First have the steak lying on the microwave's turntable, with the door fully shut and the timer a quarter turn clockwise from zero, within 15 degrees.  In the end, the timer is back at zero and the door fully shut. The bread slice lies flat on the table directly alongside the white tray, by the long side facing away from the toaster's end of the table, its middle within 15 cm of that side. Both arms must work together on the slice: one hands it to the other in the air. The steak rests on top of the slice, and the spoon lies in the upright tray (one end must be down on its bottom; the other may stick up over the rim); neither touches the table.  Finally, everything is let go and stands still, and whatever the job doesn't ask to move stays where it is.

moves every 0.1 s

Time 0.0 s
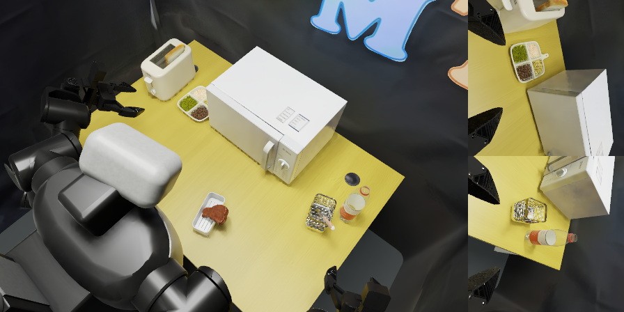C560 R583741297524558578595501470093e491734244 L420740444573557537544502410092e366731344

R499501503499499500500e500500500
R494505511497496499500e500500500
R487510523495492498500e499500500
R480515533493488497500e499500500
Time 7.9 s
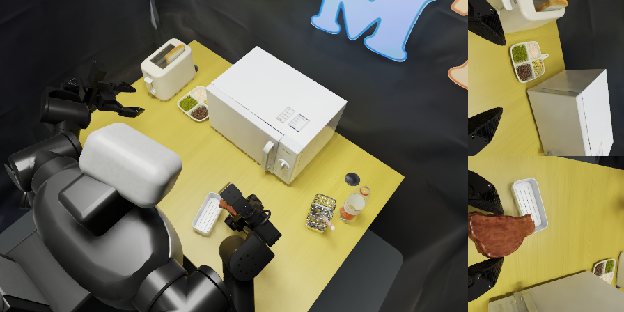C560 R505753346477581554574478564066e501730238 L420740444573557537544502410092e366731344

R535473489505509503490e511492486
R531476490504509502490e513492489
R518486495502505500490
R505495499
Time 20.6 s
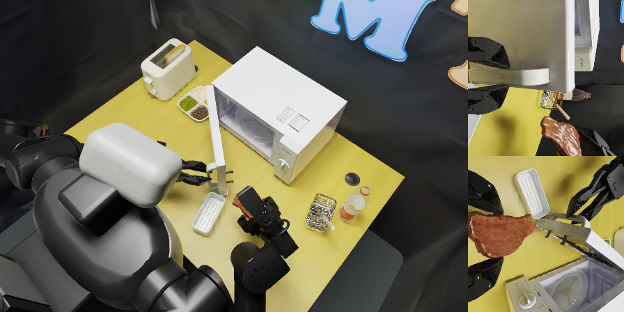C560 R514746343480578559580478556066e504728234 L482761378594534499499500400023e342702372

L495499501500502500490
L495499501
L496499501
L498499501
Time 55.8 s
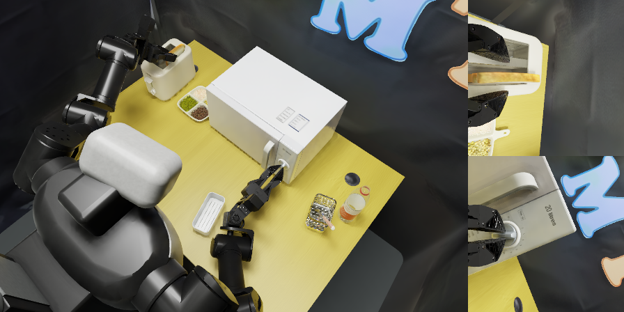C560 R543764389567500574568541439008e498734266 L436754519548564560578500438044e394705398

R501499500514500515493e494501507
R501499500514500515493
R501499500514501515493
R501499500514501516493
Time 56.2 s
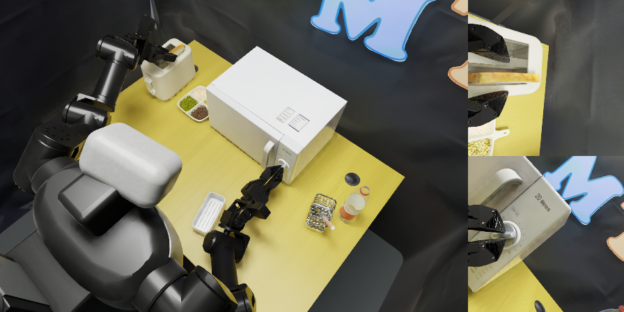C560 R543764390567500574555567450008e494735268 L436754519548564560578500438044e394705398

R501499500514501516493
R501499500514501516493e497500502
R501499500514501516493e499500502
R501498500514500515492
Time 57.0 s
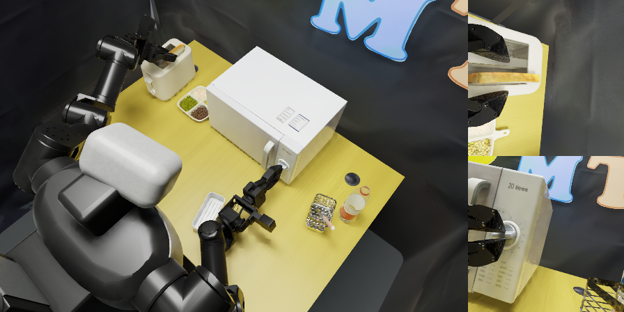C560 R543764390567500574516598486008e488736267 L436754519548564560578500438044e394705398

R502499499514500515492e504500496
R501498500510500511492
R502499499508501509492
R502499499505501505492
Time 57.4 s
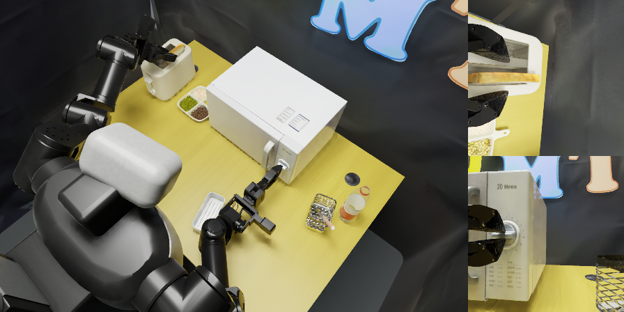C560 R543764390567500574501600499008e489736266 L436754519548564560578500438044e394705398

R502499499e505499500
R502499499e506499500
R502499499
R502499499
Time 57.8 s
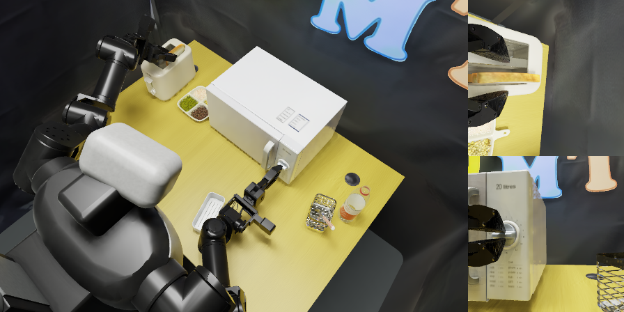C560 R543764390567500574500600500008e490736266 L436754519548564560578500438044e394705398

R502499499
R502499499
R502499499
R502499499500500500533
R502499499500500500532
R501500500500500500527
R499500501500500500510
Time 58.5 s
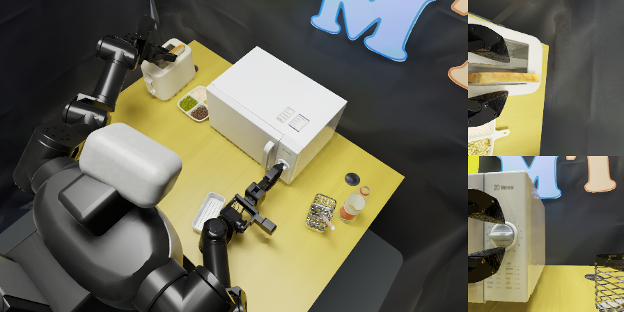C560 R543764389568500574500600500037e490736265 L436754519548564560578500438044e394705398

hold
hold
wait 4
R496499495
R492497491
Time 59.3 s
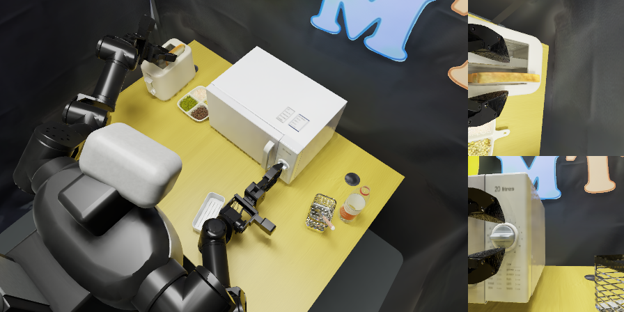C560 R543763389568499574500600500039e490736265 L436754519548564560578500438044e394705398

R489497489
R490497490500498500500e507499488
R491496491500495500500e517498483
R492493493500492500500
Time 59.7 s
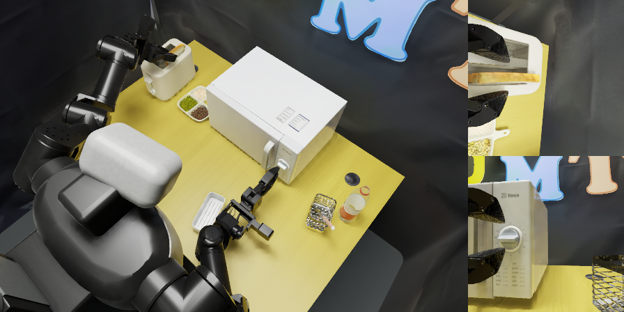C560 R539762385564500577500600500039e493735258 L436754519548564560578500438044e394705398

R492491494500491500500
R492492493500490500500
R492493492500489500500
R493493491499490500500
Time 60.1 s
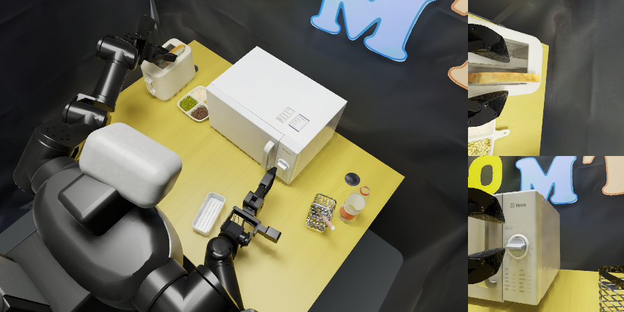C560 R536758382553499585500600500039e502732249 L436754519548564560578500438044e394705398

R493493491499490500500
R492492492500490500500
R494492492500490500500
R494491492500490500500
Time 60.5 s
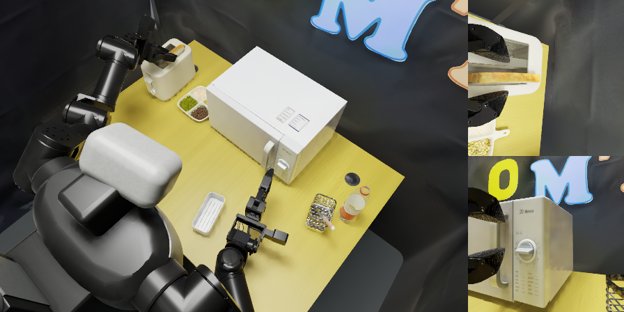C560 R533755380539500592500600500039e510728240 L436754519548564560578500438044e394705398

R494491492500490500500
R493492492500490500500
R494491492500490500500
R495491492500491500500
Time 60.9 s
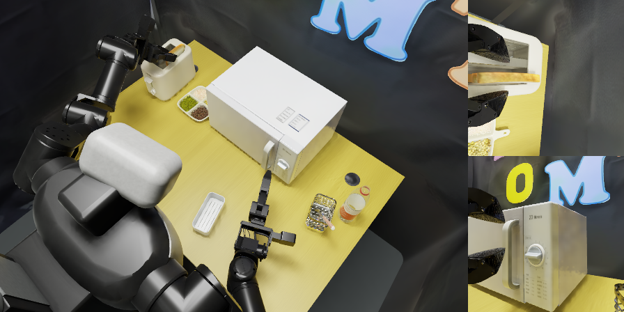C560 R529752377526500597500600500039e517722234 L436754519548564560578500438044e394705398

R495490493501491499500
R494489493501490499500
R495490493500490500500
R495489493500490500500
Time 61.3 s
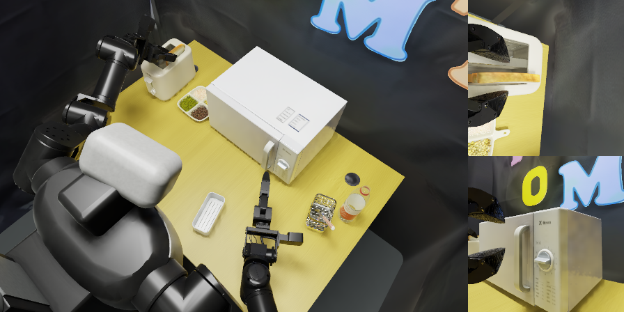C560 R527750374513500599499600500039e523716230 L436754519548564560578500438044e394705398

R495489493500490499500
R496489493500490499500
R495489494501490499500
R495489494501490499500
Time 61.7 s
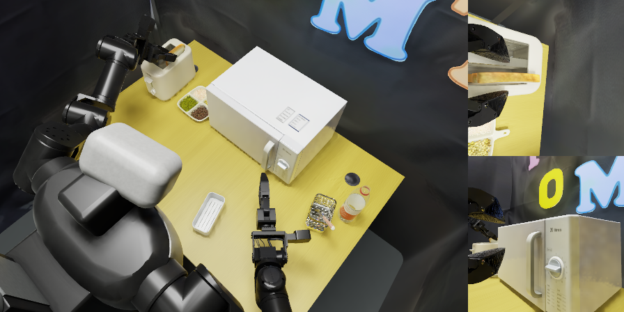C560 R523745371496500600500600500039e530708227 L436754519548564560578500438044e394705398

R496492493500491500500
R497491493500491499500
R496491493500490499500
R497491493500490499500
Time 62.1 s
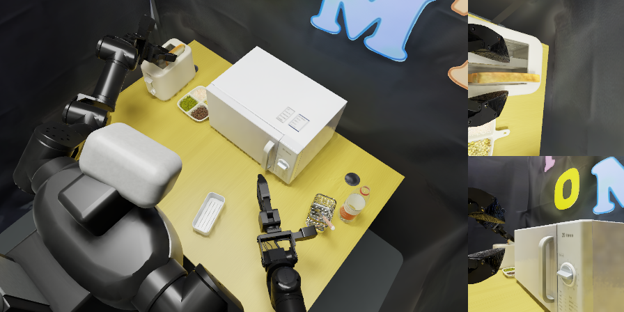C560 R520742368482500598499600500039e534703227 L436754519548564560578500438044e394705398

R497491493500491499500
R496491493500491499500
R496491493500490500500
R497491494500490500500
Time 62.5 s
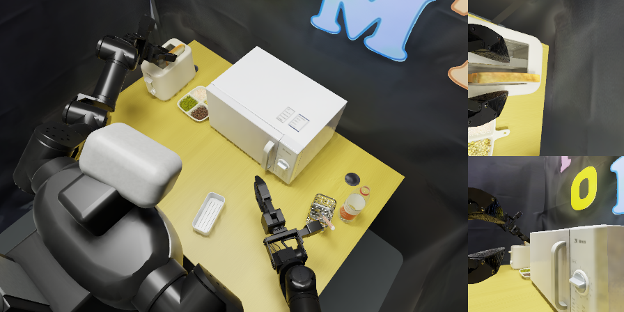C560 R517739365469500595499600500039e537699227 L436754519548564560578500438044e394705398

R497492494500491499500
R496492493500491499500
R495492492500490499500
R496492493500490499500
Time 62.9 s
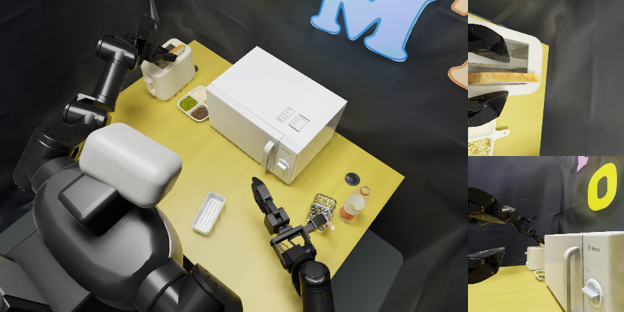C560 R515736362456499590499600500039e540697229 L436754519548564560578500438044e394705398

R497493494500491499500
R496493494500491499500
R497496497500495499500
hold
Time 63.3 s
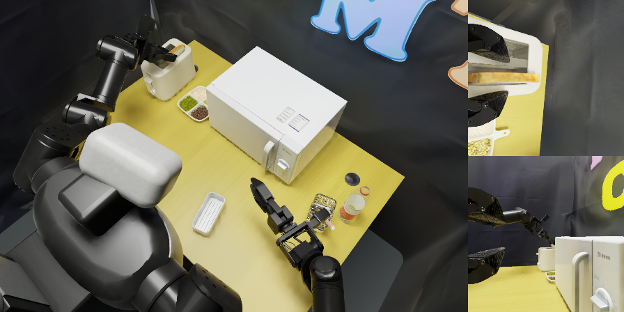C560 R513733360446500584500600500039e542696232 L436754519548564560578500438044e394705398

hold
hold
hold
L500500500500500500460
L500500500500500500460
